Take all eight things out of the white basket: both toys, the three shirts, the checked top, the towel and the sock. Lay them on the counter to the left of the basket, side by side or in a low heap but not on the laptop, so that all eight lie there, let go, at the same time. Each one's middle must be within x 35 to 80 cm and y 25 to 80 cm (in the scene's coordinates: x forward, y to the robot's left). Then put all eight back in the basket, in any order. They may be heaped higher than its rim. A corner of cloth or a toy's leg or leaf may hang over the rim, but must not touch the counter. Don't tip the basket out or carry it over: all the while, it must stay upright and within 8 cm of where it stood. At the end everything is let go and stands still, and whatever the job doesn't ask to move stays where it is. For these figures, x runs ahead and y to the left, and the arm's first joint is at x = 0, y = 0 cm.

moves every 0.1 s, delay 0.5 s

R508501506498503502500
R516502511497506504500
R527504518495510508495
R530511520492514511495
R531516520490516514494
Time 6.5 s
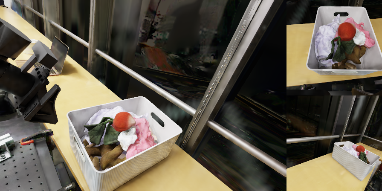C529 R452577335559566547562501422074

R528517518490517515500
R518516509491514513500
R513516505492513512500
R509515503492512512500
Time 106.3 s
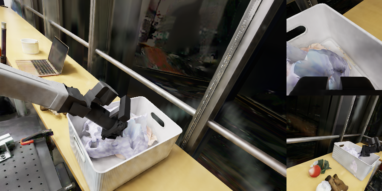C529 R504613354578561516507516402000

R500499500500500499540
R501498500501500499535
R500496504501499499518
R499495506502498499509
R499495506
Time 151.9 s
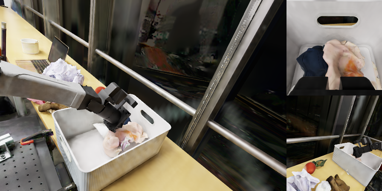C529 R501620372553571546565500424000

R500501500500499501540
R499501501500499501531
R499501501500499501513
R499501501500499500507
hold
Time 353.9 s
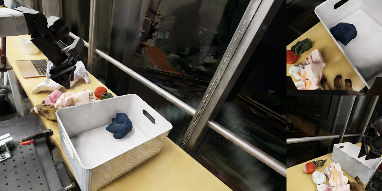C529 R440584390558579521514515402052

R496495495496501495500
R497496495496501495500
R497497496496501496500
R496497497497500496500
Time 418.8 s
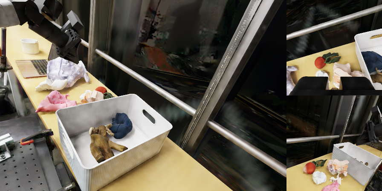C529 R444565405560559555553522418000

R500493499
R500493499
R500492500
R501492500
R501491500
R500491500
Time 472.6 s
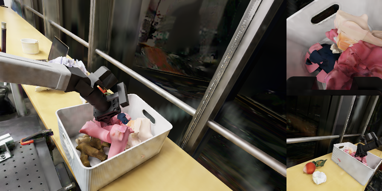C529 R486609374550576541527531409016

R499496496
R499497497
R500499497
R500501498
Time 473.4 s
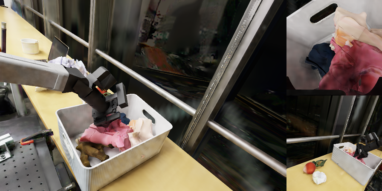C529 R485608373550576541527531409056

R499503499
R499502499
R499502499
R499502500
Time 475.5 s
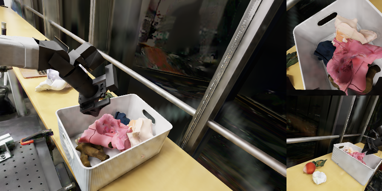C529 R475587366551576541526532409056

R467495522507493505500
R465499524506493504500
R459502529507491504500
R467499527508492502500
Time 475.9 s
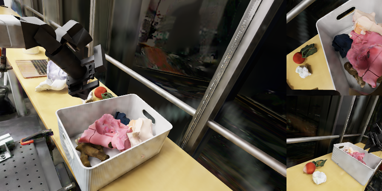C529 R459578375542575550532539414063

R469496528509493502500
R470494530510493502500
R465495533511492502500
R470494529509493502500
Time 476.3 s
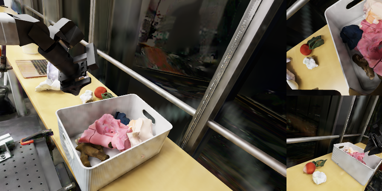C529 R449580380536577553535542416062

R468495529509493503505
R468494530510493503505
R464499533510492503500
R468499528508493503500
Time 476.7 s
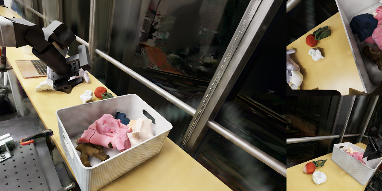C529 R440583386530576558539545420062

R467499529508493504500
R468499531508493504500
R463504534508492505500
R469507529506493505500
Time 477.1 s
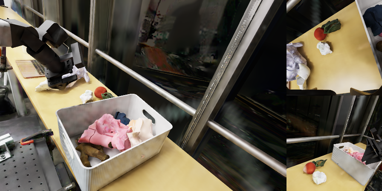C529 R432584392525575561543548424067

R468513530505493506500
R468518531504494507500
R463521534504493507500
R468518529503493506500
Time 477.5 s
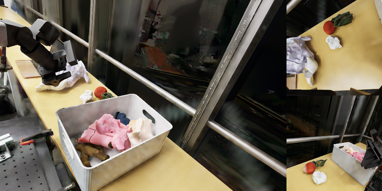C529 R422584398520572566547552429067

R468520529504493507500
R470522530505494507500
R467525534506494508500
R471522528505495507500
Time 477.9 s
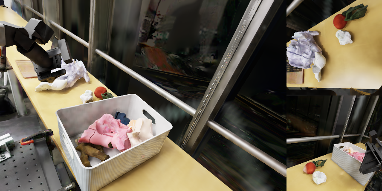C529 R413585405514570570549556434067

R471526529505494507500
R474527529506495507500
R473532534507495508500
R476528527506495507500
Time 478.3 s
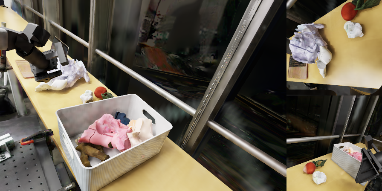C529 R404591412507569572550560438067

R476529526506495507505
R478526525506495507505
R479524527507496507500
R479525524506496507500
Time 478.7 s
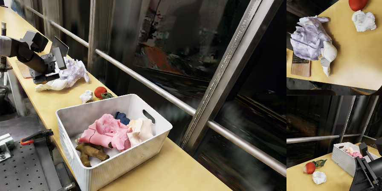C529 R398598419502567575549564442067

R481519518505496506500
R483516515505496505500
R484514514505496505500
R485515514504496505500
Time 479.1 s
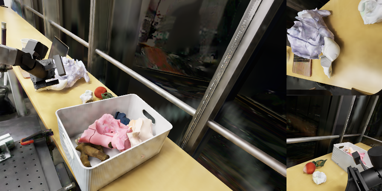C529 R394606423498565576548567444072

R484517512503496505500
R484518510502496505500
R485517510502496504500
R485515509502496504500
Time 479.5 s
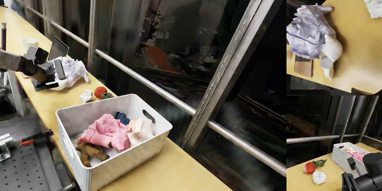C529 R391610428495562579547571447072

R485515509502496504500
R486513507501497504500
R487511506501497504500
R488509505501497503500
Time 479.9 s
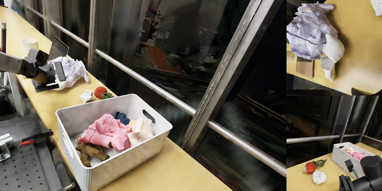C529 R389613430493560580546573449072

R489509505501497503500
R489509505501497503500
R489509505501497503500
R491509504501497503500
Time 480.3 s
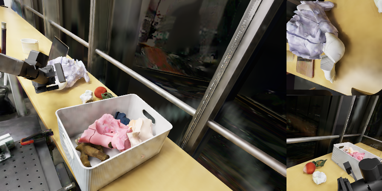C529 R389615431492560580545574449072

R494505502
R498500502
R500497501
R501498500
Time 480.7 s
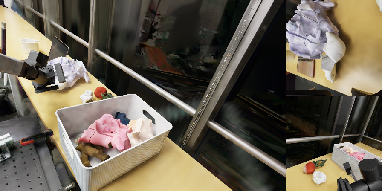C529 R387616431491559580545574450072

hold
hold
hold
hold
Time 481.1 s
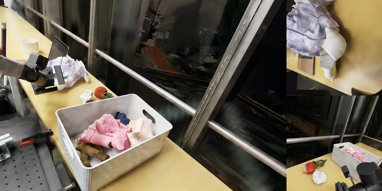C529 R386617432488559580544575451072

R498504509
R494507520
R492512530
R490515534
R491517529
R495516524497502499500
R499511515497502499500
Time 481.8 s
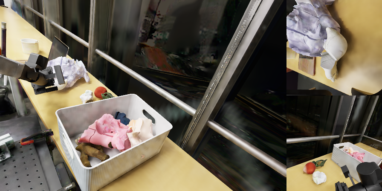C529 R385617433488558581544576452072

R502509512497502498500
R502508511498502498500
R502506510498502498500
R501508509498502499500
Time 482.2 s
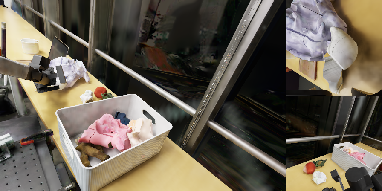C529 R382622443485557581544577454072

R500509508498502499500
R499510509498502499500
R499510509498502499500
R499510509497502499500
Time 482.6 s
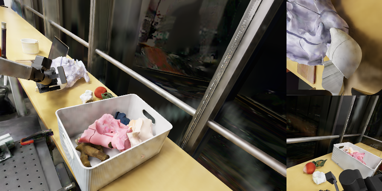C529 R381624447486557581544577454072

R499510509497502498500
R499509507498502498500
R500508504498502498500
R500507502498501499500
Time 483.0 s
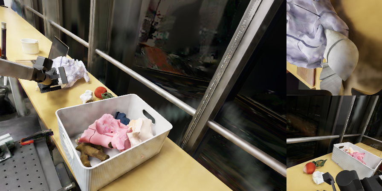C529 R381626450486557581544577454072

R500506502498501499492
R500506502498501499492
R500505502498501499483
R500504501498501499483
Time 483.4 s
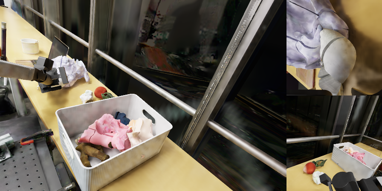C529 R381627452486557581544577453072

R500504499498501499483
R501509497497501499483
R501509496497500499492
R502511496497500499483
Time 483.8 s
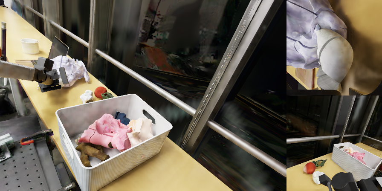C529 R381628452486557581544577453059

R501514494496500499483
R501513494496500499483
R501516492495500499486
R501515493495500499492
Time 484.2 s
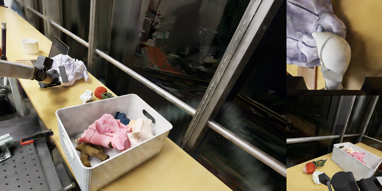C529 R380625454487556582543578454030

R501515493495500499492
R501515493495500499492
R501514493495500499490
R501514493495500499490
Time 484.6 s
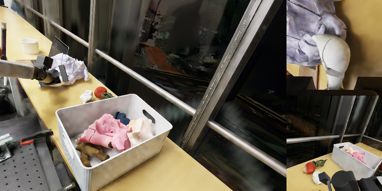C529 R381624454487555583543578455021

R501514493496500499490
R501513493496500499490
R501513493496500499490
R501513494495500499490
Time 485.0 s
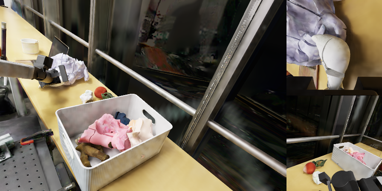C529 R381624454487555583543578455021

R501513493495500499490
R501514493495500499490
R501513493495500499490
R501513493495500499490
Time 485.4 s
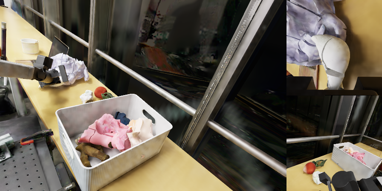C529 R381625454487554583543578455021

R501513493495500499490
R501513493495500499490
R501508491495500499490
R502503489495500499490
R504497485495500499490
R505491482495501499490
R507485478495501500490
R509479477496501500490
R510473477
R511467479
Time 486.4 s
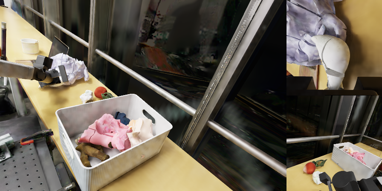C529 R381624454487554583544578455021

R513462482502502501490
R513457486504502501490
R511457494506502501490
R509457502508501501490
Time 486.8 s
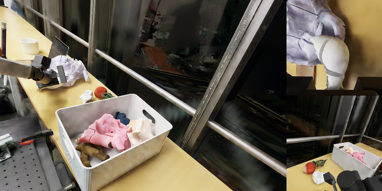C529 R381624448488559580544575451021

R507457508510501501490
R507456510510501501490
R506456510511501501490
R507456510511501501490
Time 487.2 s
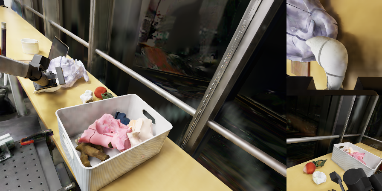C529 R383624439489565575544571445021

R506458510511501501490
R504460511511500501490
R501463513511500501490
R497467513510499500490
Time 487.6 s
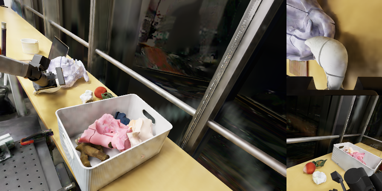C529 R383624438489566575544570444021

R496473513509499500490
R496479512508499500490
R497485510507499500490
R498489508505499501490
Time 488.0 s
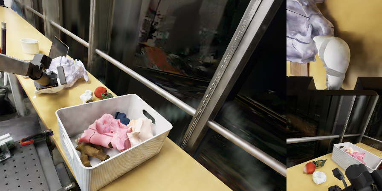C529 R386621438491565575543571444021

R498493505
R498495502
R498499500
R499503499
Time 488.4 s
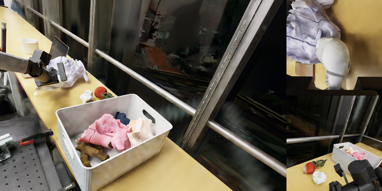C529 R386616440491561579543574448021

R499503498
R499503498
R500503498
R500503498
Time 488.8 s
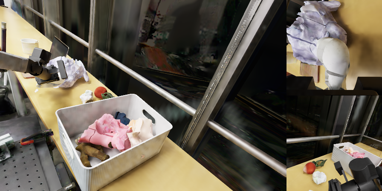C529 R386614441490558581544575451021

R500503498
R500503498
R500503498
R500503498
R503494494499501500490
R506486490
R511474484498502500490
R514465480498503500490
R520458475498504500490
R524457471497504500490
R525459467496504500490
R525463466495504500490
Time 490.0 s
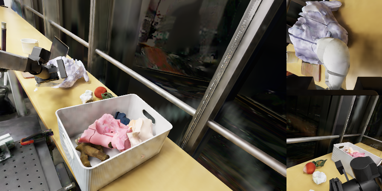C529 R386611440490558581543576451020

R528467465494504500490
R532469465494505500490
R536475469495506500490
R538479471496506500490
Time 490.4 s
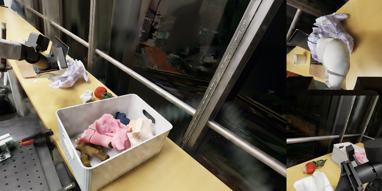C529 R391593435493555583541578452020

R534485475496505499490
R535492477496505499490
R536495479496505499490
R536497479497505499490
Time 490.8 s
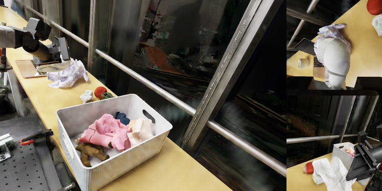C529 R400579425498556583537577449020

R539498480498506499490
R540497480499506499490
R538498481499506499490
R539501480498506499490
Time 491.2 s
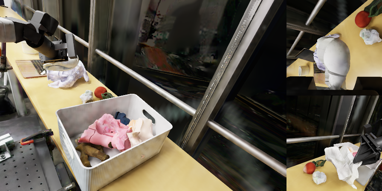C529 R413572417505557582532577444020

R539503480497506499490
R538504481497505499490
R539502481498505499490
R540500482498506499490
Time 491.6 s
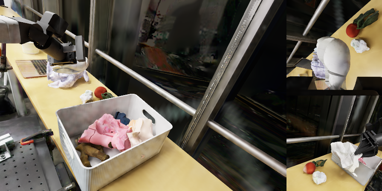C529 R427570411512557581527577442020

R539500483498506499490
R540502484498506499490
R542507484497505500490
R541512485496505501490
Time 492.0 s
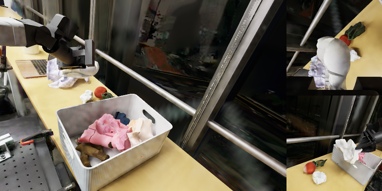C529 R438570406518558579522576439020

R543517486496505501490
R544523486495506502490
R542526487494505503490
R544527489495505503490
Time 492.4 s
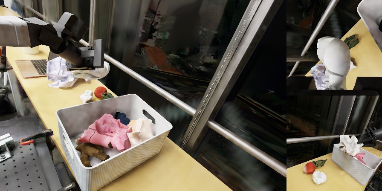C529 R450565400526556579518577439020

R546527490496504503490
R544528491496504503490
R545532494497503502490
R544536496497502502490
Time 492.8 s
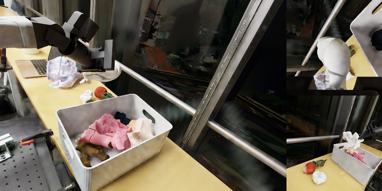C529 R465563393534554577514578439020

R542538499498501501490
R542542503
R542544505499500500490
R537540506
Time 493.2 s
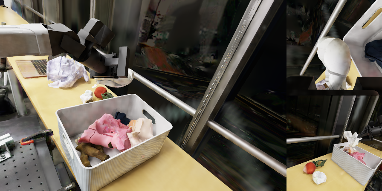C529 R479564390539554575509578439020

R531542506
R525541505
R521538505498498499490
R517539504
